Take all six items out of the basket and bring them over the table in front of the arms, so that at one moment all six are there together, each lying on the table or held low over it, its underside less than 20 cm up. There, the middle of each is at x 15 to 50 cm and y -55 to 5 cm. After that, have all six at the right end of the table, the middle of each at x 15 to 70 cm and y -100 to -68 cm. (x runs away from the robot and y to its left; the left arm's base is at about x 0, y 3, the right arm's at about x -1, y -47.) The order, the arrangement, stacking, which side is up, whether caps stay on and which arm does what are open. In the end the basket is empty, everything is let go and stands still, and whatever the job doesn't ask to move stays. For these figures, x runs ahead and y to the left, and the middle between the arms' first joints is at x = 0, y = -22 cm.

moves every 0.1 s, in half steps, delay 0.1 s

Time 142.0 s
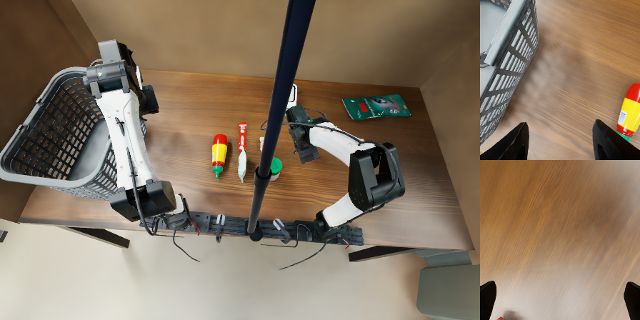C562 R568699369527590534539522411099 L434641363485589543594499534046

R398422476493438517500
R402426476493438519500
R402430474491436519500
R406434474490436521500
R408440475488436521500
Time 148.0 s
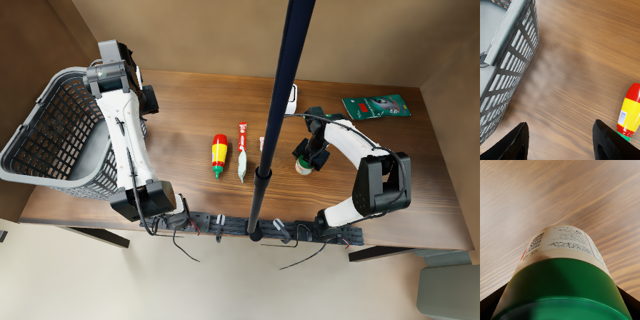C562 R571700351499600501577502436068 L434641363485589543594499534046

R573498486496520498490
R589496483496526498490
R565496485498520498490
R563496485498520498490
R573496484496522498490
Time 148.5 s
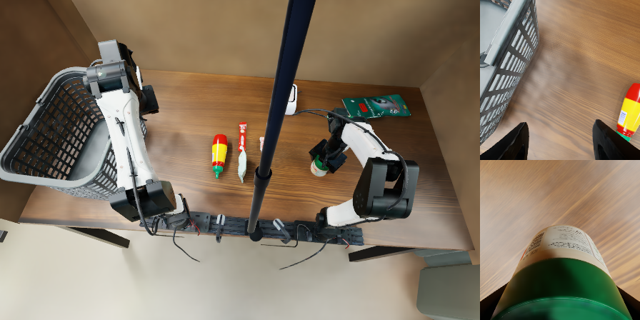C562 R584699350499600501567502426068 L434641363485589543594499534046

R589496483496528498490
R565496487496520498490
R563494491496518500490
R574492492496522500490
R590492495498526500490
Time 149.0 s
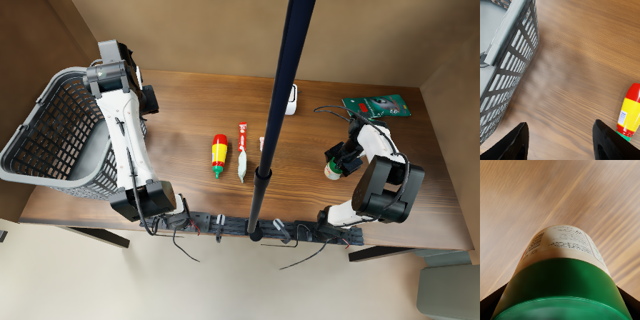C562 R599699346499600500552501415068 L434641363485589543594499534046

R568492502498518500490
R568492500498518500490
R576492500498520500490
R592492497498524500490
R570492498498516500490
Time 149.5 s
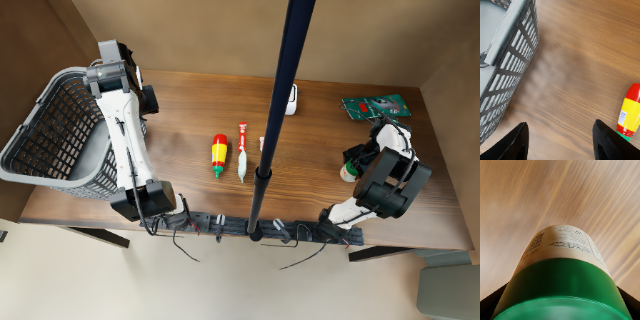C562 R614699345499600500537501407068 L434641363485589543594499534046

R570492498498516500490
R576492496498516500490
R594494494498522500490
R570496496498516500490
R572496496498514500490
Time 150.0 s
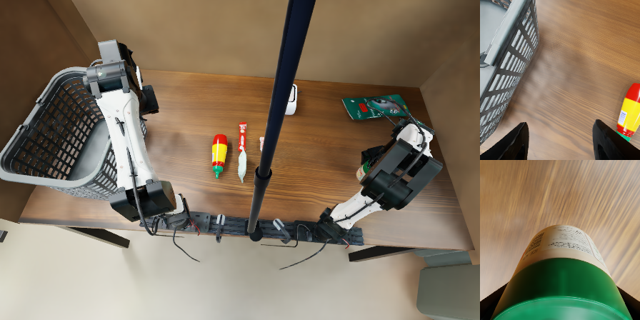C562 R628698343498600500525501403068 L434641363485589543594499534046

R578494494498514500490
R596494492498518500490
R572498492498514500490
R572498492498514500490
R580498492498514500490
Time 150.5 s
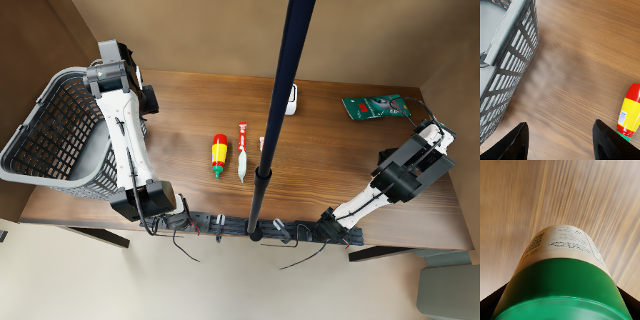C562 R641697342498600500516501401068 L434641363485589543594499534046

R597498488498518500490
R573500490498514500490
R573500488498512502490
R579498490498512502490
R597500486500516500490
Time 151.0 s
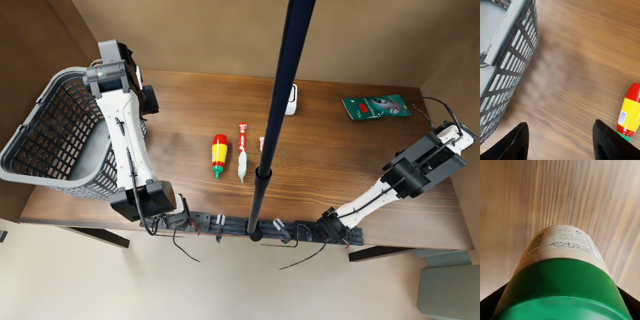C562 R655697341498600500508501400068 L434641363485589543594499534046

R573504488498514500490
R571506488498512500490
R577508488498512502490
R587510485498512500490
R571514482498512500490
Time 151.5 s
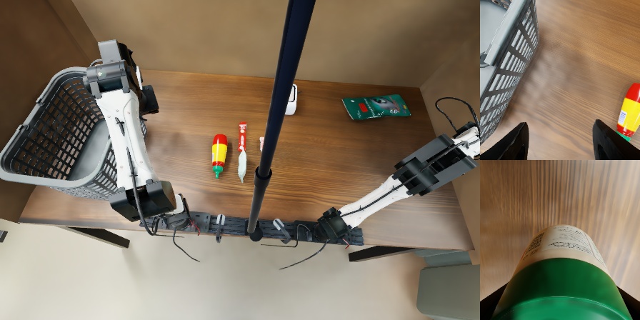C562 R670696340499600501500501400068 L434641363485589543594499534046

R547526486498508502490
R529536492
R523542492
R519540490
R519538488
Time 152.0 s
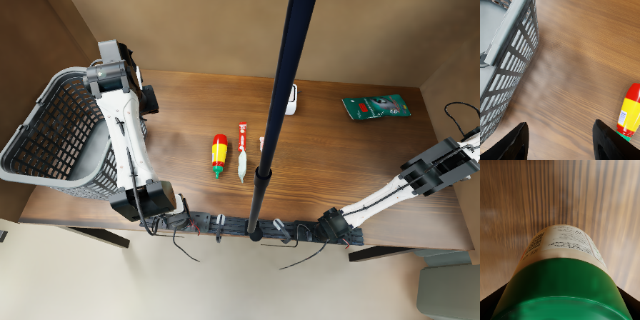C562 R677701339499600501497501400068 L434641363485589543594499534046

R513536487
R509540487496504504490
R507542485496504504490
R505544486496504506490
R505542484495504508490
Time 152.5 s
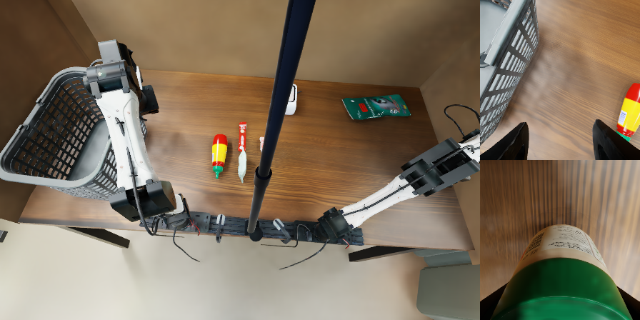C562 R679704339501600502496502400068 L434641363485589543594499534046

R505536484495504506490
R505530486496504506490
R505524486496504504490
R505524486496504504490
R503522486496504504490
R503522486496504504490
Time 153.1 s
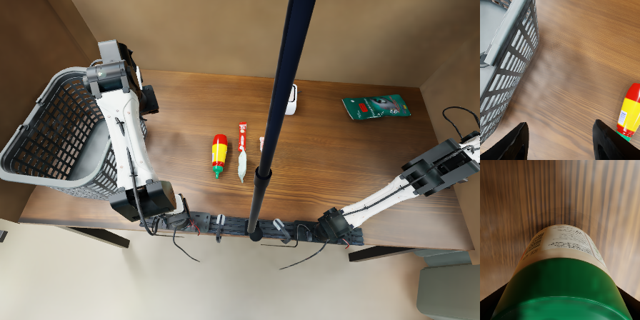C562 R679705339499600501496501400068 L434641363485589543594499534046

R503520488496504504490
R501514492
R502506496
hold
hold
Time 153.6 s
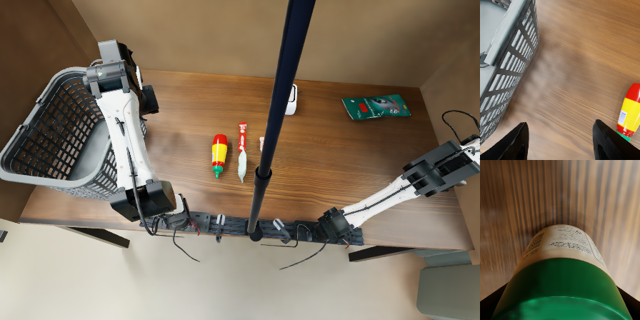C562 R679708337497600500495500400068 L434641363485589543594499534046

hold
R502496500500500498521
R502496500500500500521
R502494502500500500518
R504492502
R508454505
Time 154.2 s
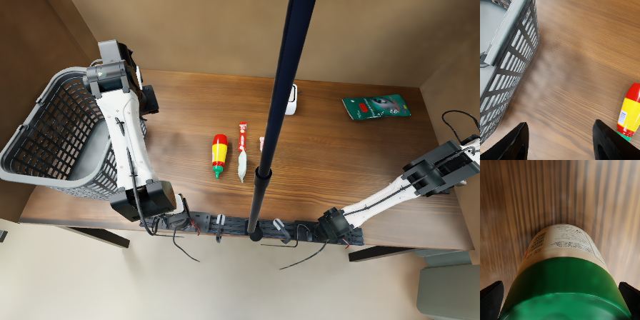C562 R679708337497600500495499400088 L434641363485589543594499534046

R513416507
R490420499507498489500
R463444489513496485500
R432458477511494489500
R421452490511488489500
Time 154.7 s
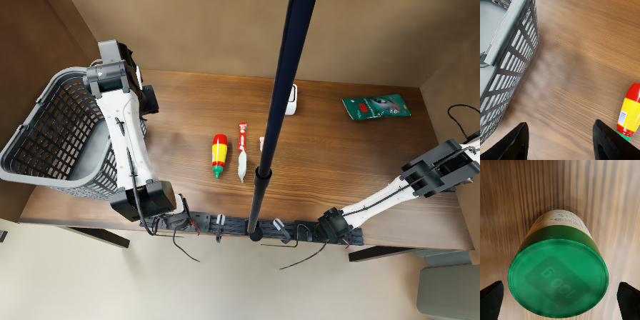C562 R675700334499600501495501400088 L434641363485589543594499534046

R419458511513484489500
R409470521511480491500
R426480526508482495500
R427480534508478497500
R425480538508478497500
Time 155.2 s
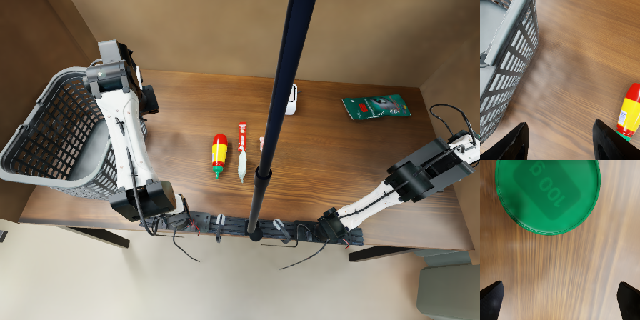C562 R662696334505600503502503400088 L434641363485589543594499534046

R411478541506474498500
R433476536508478495500
R435476535508478497500
R427480538506476498500
R413480543504472500500
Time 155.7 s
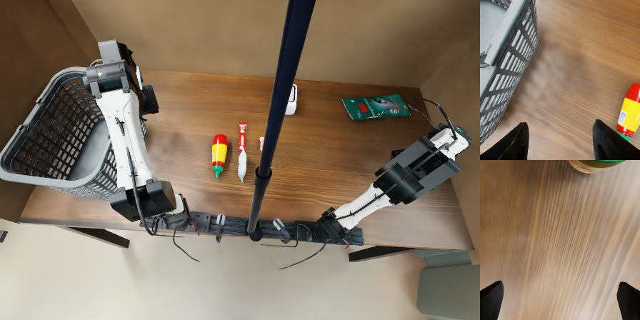C562 R649694340505600505516504401088 L434641363485589543594499534046

R431480536506476498500
R432480532504478498500
R424482532502474500500
R413482539502470500500
R430484528502478500500
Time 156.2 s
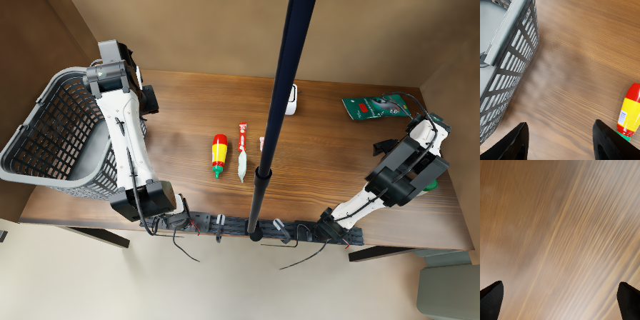C562 R635693349505600507534505406088 L434641363485589543594499534046

R432484524502478500500
R424484526500476500500
R412482531500472500500
R434484521500480500500
R435484517500480500500
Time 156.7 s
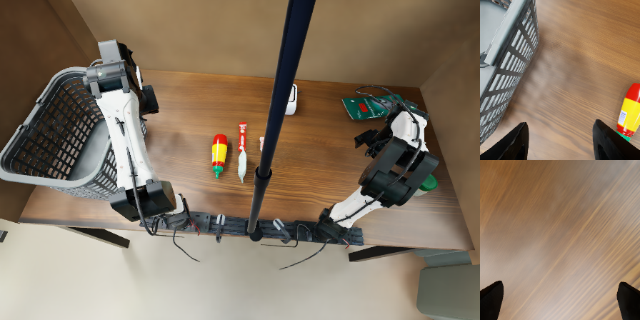C562 R620691357504600508553505415088 L434641363485589543594499534046

R430484522498478500500
R416482531500472498500
R440482523502480498500
R442480525504480498500
R436478529502478498500
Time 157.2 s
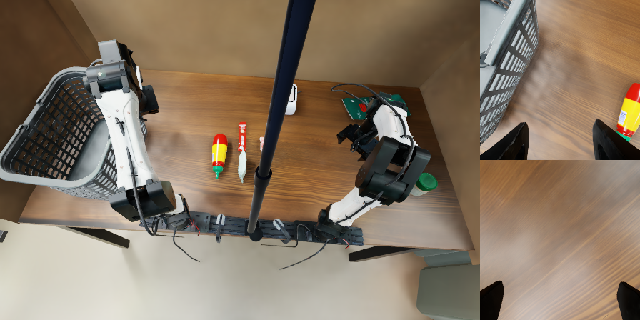C562 R608691362502600506565503424088 L434641363485589543594499534046

R421476539502472498500
R442478533504480498500
R442486531502482500500
R434492529500478498500
R419492537500474498500
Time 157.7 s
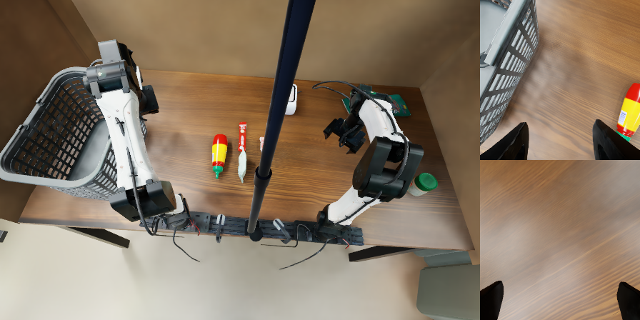C562 R595689368503600507578502437088 L434641363485589543594499534046

R436492529500480500500
R440492527500482500500
R432494528498480500500
R416494533500474498500
R434496525500480500500
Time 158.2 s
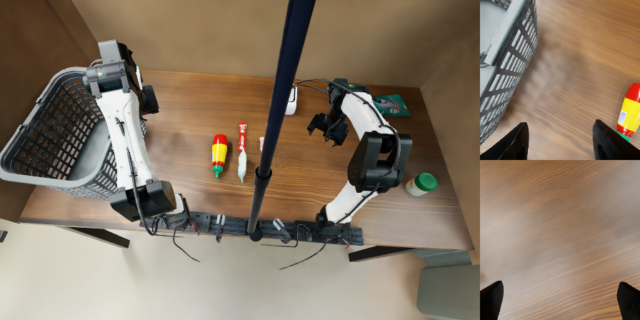C562 R582689374502600507587502450088 L434641363485589543594499534046

R436498521500482500500
R430500522500480500500
R414504525500476498500
R431502520500482500500
R433504515500482500500
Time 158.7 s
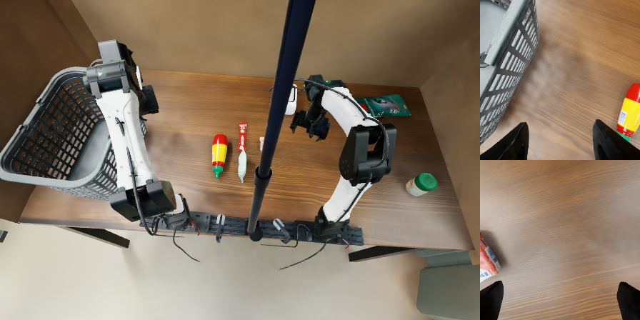C562 R568690378502600506594501465088 L434641363485589543594499534046

R427508516502480500500
R415512515500478500500
R431510512500482500500
R431510516502484500500
R425512518504482502500
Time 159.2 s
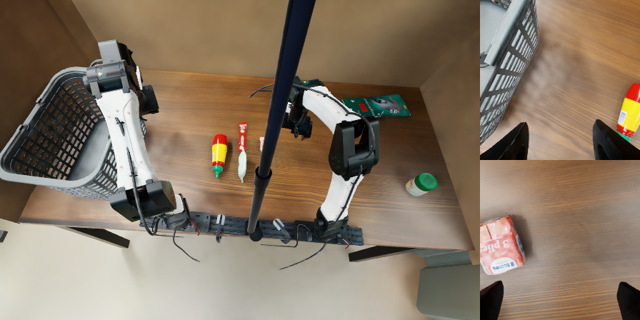C562 R555694379502600504598499479088 L434641363485589543594499534046

R415514519504480502500
R429514512502482502500
R449518510502488502500
R463522511504492502500
R467524509502494502500
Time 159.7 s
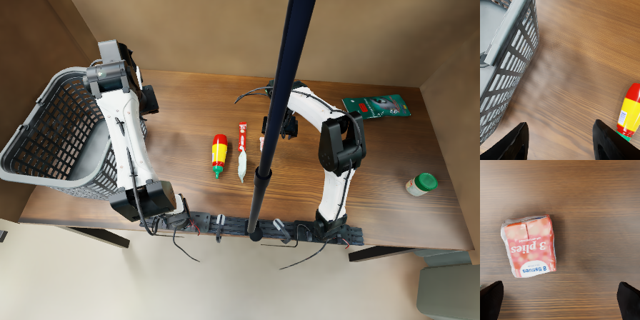C562 R543698382501600506599499489088 L434641363485589543594499534046

R472526502500494500500
R476524498
R480522496498494500500
R481522493
R483524493
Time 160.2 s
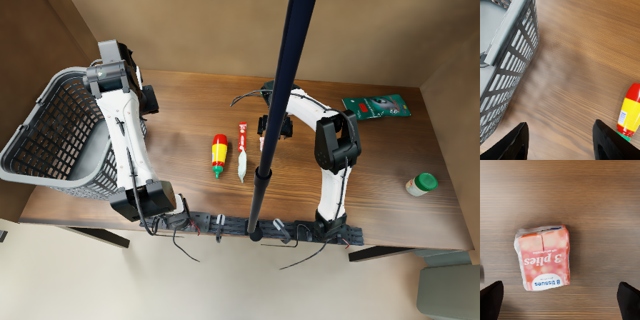C562 R539702384500600508600500492088 L434641363485589543594499534046

R483528489496494498500
R485526487496496498500
R489522487496496498500
R491516487496496498500
R493514487496498498500
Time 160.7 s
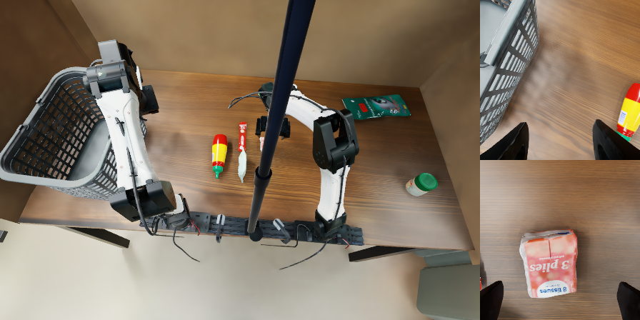C562 R538704384500600508600501493088 L434641363485589543594499534046

R493514487496498498500
R493514487496498498500
R495512490
R498508494
hold
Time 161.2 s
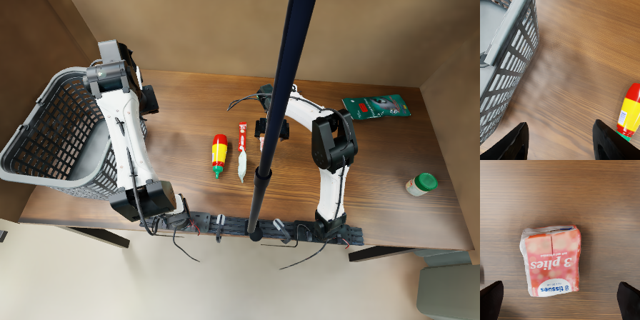C562 R537705383501600507600500494088 L434641363485589543594499534046

hold
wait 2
R496524496498496500500
R493546491498490500500
R495564486498490498500
R497568486496490498500
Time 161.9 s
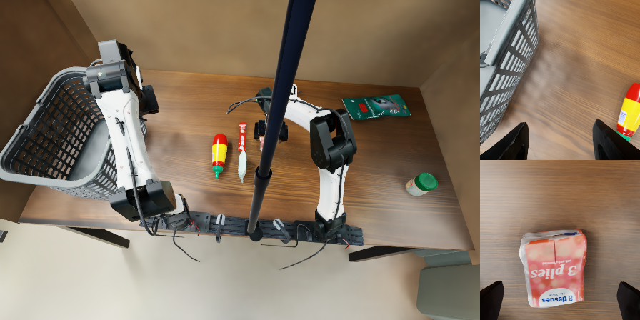C562 R536712382500600507600500495088 L434641363485589543594499534046

R499556492496492498500
R502546496498494498500
R500530500
R498516502
R498514502498496500460
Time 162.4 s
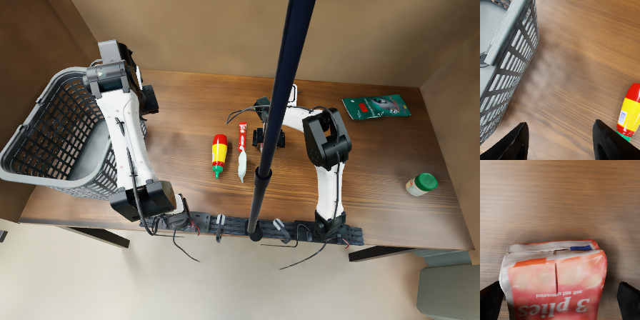C562 R536719382500600507600500496088 L434641363485589543594499534046

R498510504498496498460
R500506504496496498460
R504502506496496496460
R505498508498498496460
R503492512498498496460
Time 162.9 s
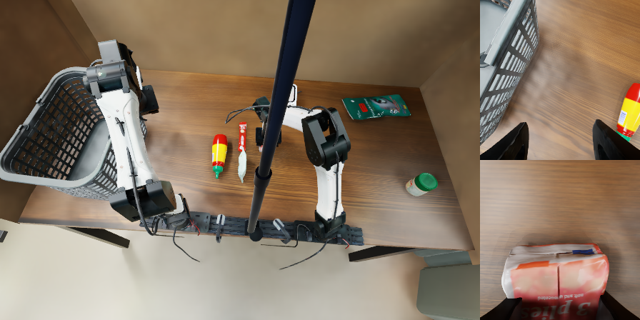C562 R534719383499600507600501497045 L434641363485589543594499534046

R507456515500500498460
R510420521500502498490
R534424519506512502490
R556440520512520505490
R582456501510530503490
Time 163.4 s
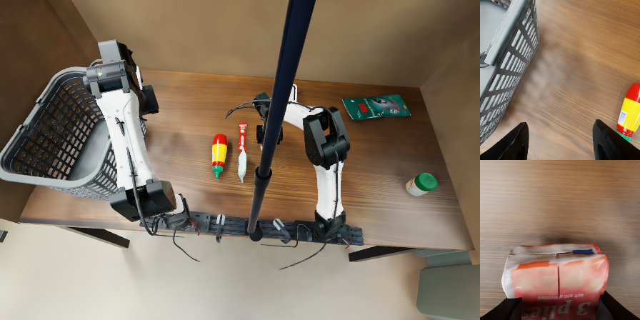C562 R537715381502600502600498495045 L434641363485589543594499534046

R564460501510524503490
R560464499510524503490
R566472495510526503490
R583474487508532503490
R562472497510526503490
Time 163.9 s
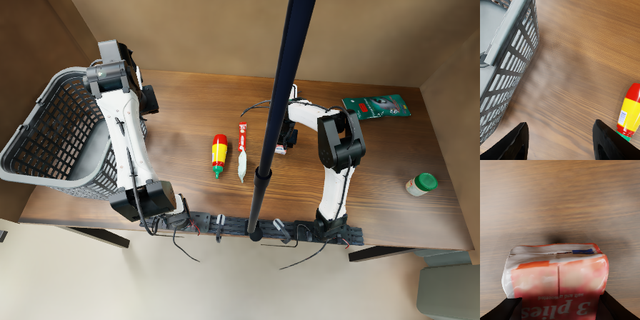C562 R551714378503600501598497478045 L434641363485589543594499534046

R560468495510526503490
R566468493510526503490
R581468485510530503490
R566468495510524503490
R564466493510524501490
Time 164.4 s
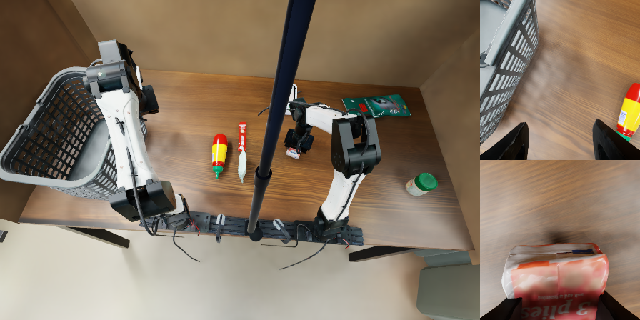C562 R566714374503600501592497460045 L434641363485589543594499534046

R567466491510526501490
R583466485510532501490
R564468493510524501490
R563466491510524499490
R569466486508526499490
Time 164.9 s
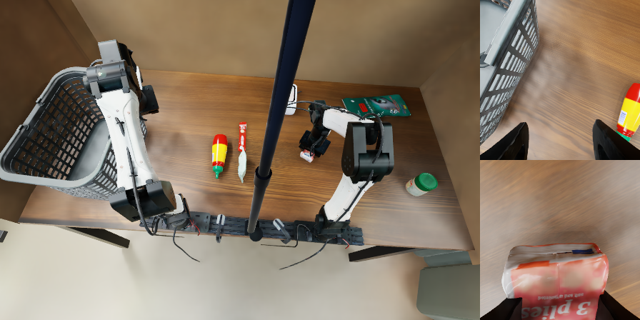C562 R579713369503600501583497444045 L434641363485589543594499534046

R585464481508532499490
R563466487508524497490
R561466485508522497490
R568466478506526498490
R584464471506532498490
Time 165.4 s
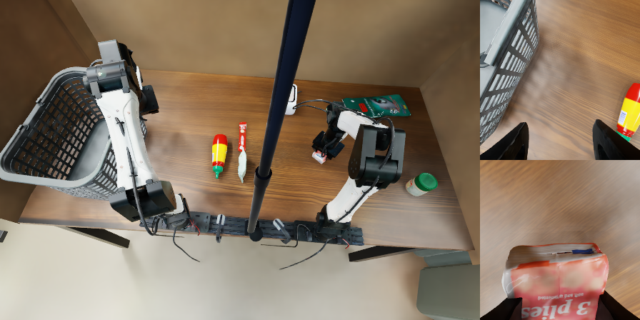C562 R591711367504600502573498432045 L434641363485589543594499534046

R588466469506534498490
R586466469506534498490
R580468469506532498490
R580468467506534498490
R582468467506534496490
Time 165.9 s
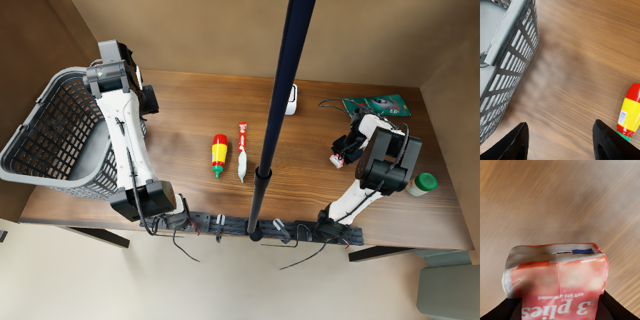C562 R610709360505600500553498415045 L434641363485589543594499534046

R574468472506532496490
R576466472508534495490
R580466473507536493490
R574466478507532493490
R576468478507534493490
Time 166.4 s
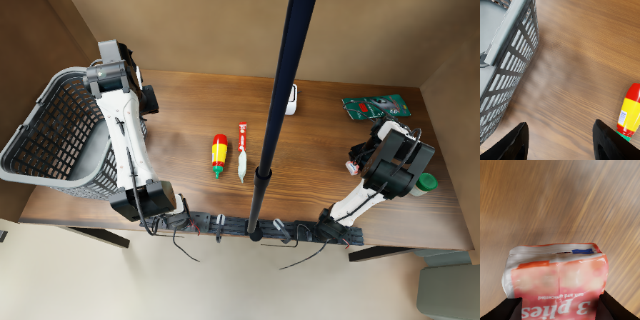C562 R623708351505600498531497405045 L434641363485589543594499534046

R580474473507538493490
R570478476506532496490
R570486472506534496490
R570492472506534496490
R568494472504532496490
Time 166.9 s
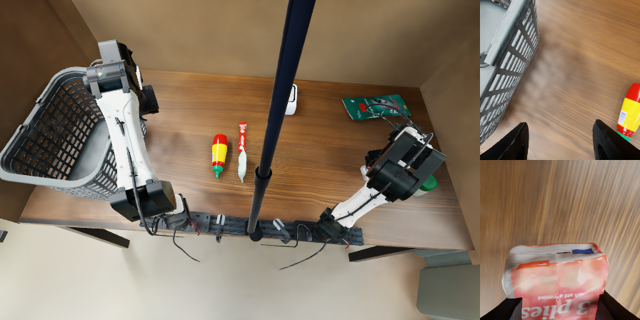C562 R634708345505600498511497401045 L434641363485589543594499534046

R553504488506522496490
R540512501505514494490
R530516502504510496490
R520518496502508498490
R515516493502506498490
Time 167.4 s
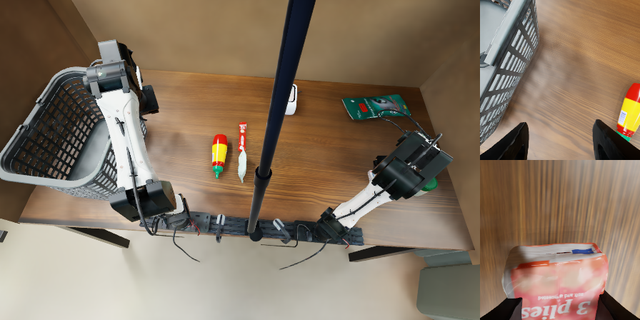C562 R641712342506600499499499400045 L434641363485589543594499534046

R511514491502506498490
R509514489
R509514489
R509514489500506500490
R509512489
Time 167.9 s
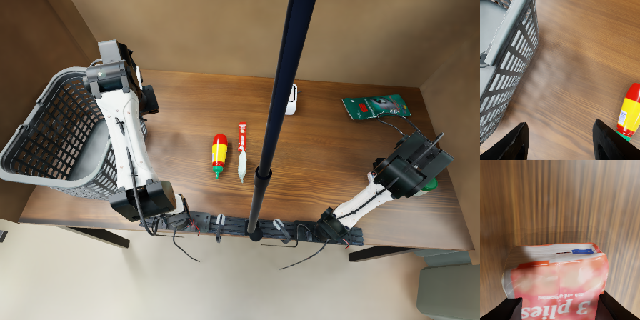C562 R642716342507600499497500400045 L434641363485589543594499534046

R507506491
R507502491
R507498493
R507498493
R507498493
R507498493
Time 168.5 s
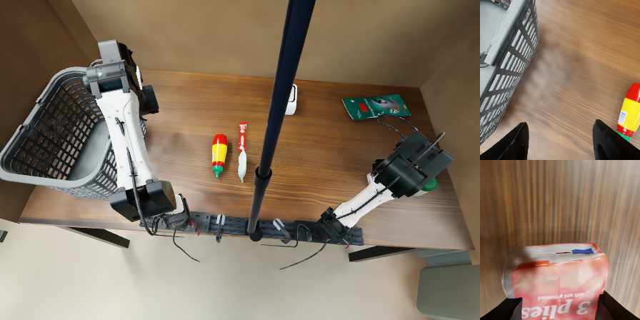C562 R643717342507600499496499400045 L434641363485589543594499534046

R506498496
R502498498
hold
hold
R502498500500500500530
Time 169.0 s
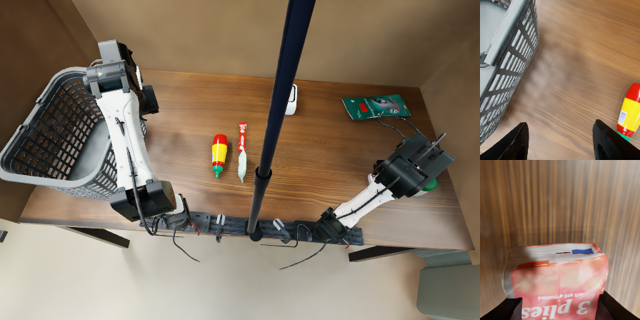C562 R643717341507600499495499400045 L434641363485589543594499534046

R502496500500500500530
R502494502500500500525
R504492504
R498458506500498498500
R495422510502496494500
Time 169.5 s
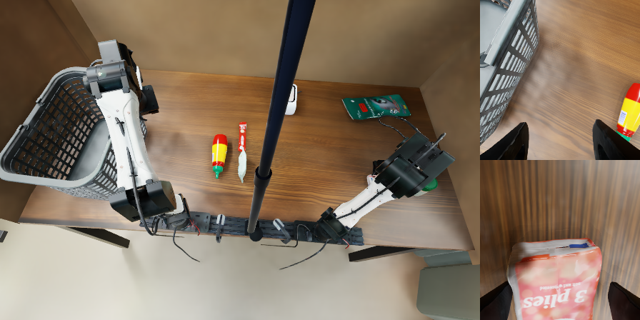C562 R643717340506600498495499400074 L434641363485589543594499534046

R475426518507488481500
R460438527516482469500
R427466518512478471500
R442486503505486484500
R447488510501484488500
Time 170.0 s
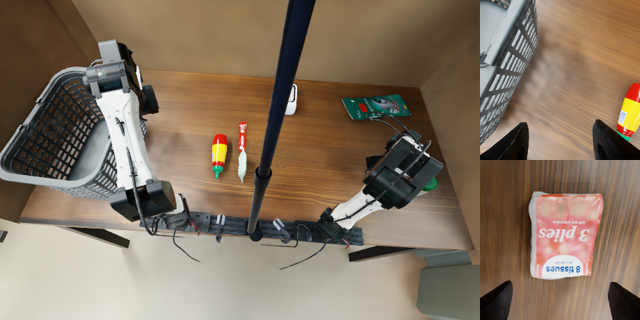C562 R633709342515599503504502400074 L434641363485589543594499534046

R444484527503480488500
R427482534505474488500
R446482528507482489500
R448482528505482490500
R440482533505478490500
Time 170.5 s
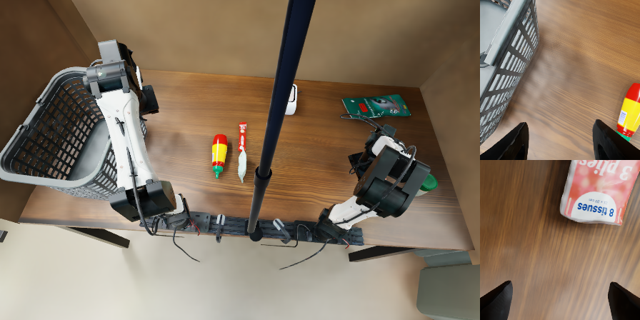C562 R621709346519598505519502402074 L434641363485589543594499534046

R427480540505472492500
R448480528505480494500
R450480528505482494487
R440480533504478494487
R427478540504472494494
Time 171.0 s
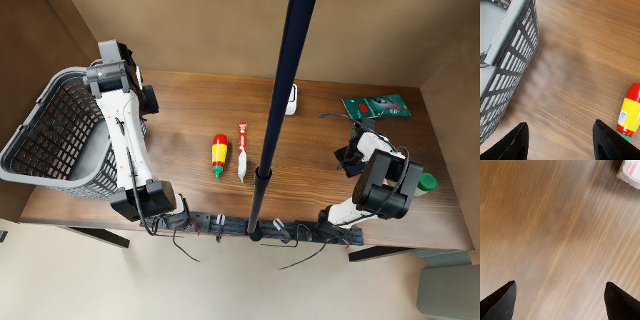C562 R607708353521597511537502407062 L434641363485589543594499534046

R448478532505480494500
R451474538505482494500
R443470545507480493500
R430468556508476495500
R449476544506482496500
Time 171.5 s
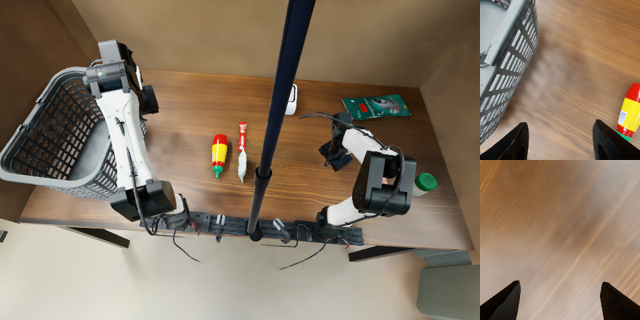C562 R596706359521597515551502414062 L434641363485589543594499534046

R447478542504482496500
R439478545504480496500
R426476552506476496500
R445478543506482496500
R445478541506482496500
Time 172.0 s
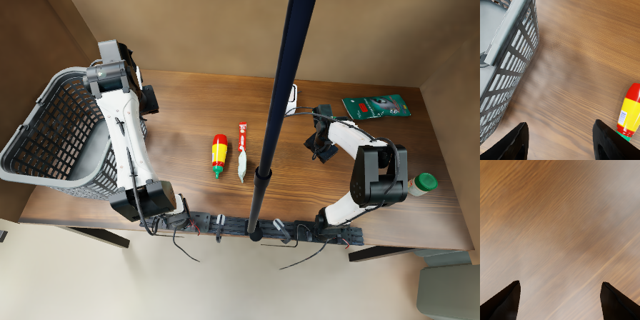C562 R583704366519596519564502423062 L434641363485589543594499534046

R437478543506480496500
R422476548506476496500
R441480539506482498500
R441480537506482498500
R433480540506478496500
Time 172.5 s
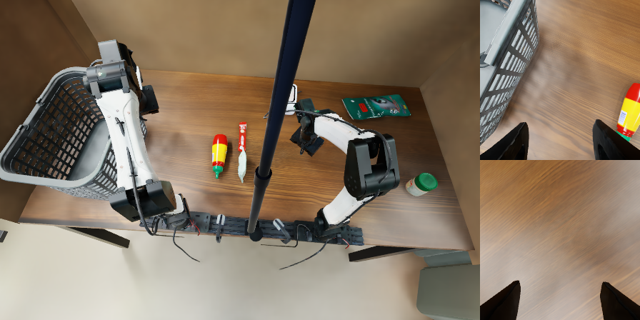C562 R570703373518596523574502433062 L434641363485589543594499534046

R417480545506474496500
R437482535506480496500
R438482533506480496500
R433482536506476496500
R415482541506470496500
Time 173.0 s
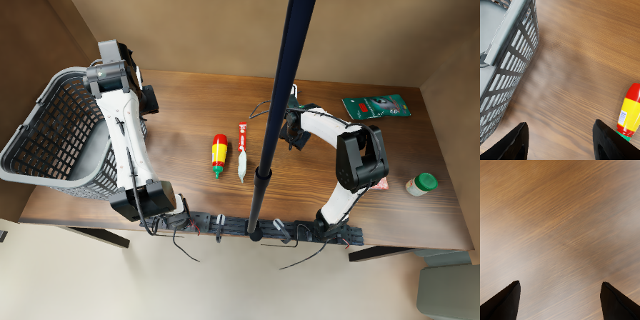C562 R558702379516595527582502443062 L434641363485589543594499534046

R434482531504476496500
R434484529504474496500
R429484534506472496500
R413486537505468494500
R430486528506474496500
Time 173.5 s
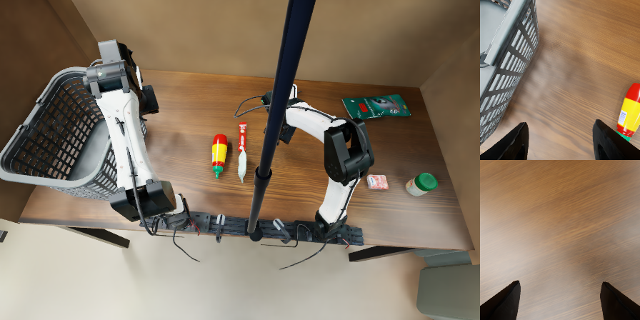C562 R544702385512594531590503456062 L434641363485589543594499534046

R432486526506472496500
R426486528505472494500
R410486533507466493500
R430488524505472494500
R432488524506474496500
